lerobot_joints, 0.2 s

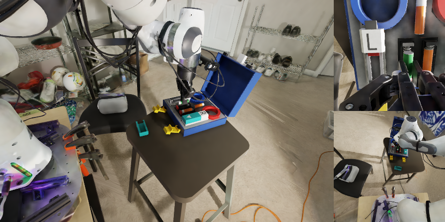R joints -59 48 61 -113 -54 126 -139, 601 -33 18, 1 -2 -100, -17 -99 1, 13. Camera 223 -494 441, 41 65 -64, 86 -52 3
{"j1.pos": -59.0, "j2.pos": 48.3, "j3.pos": 61.0, "j4.pos": -112.7, "j5.pos": -54.3, "j6.pos": 126.3, "j7.pos": -138.9, "grip.pos": 15}

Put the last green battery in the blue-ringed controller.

{"j1.pos": -60.1, "j2.pos": 44.9, "j3.pos": 62.4, "j4.pos": -112.5, "j5.pos": -46.0, "j6.pos": 125.0, "j7.pos": -123.2, "grip.pos": 0}
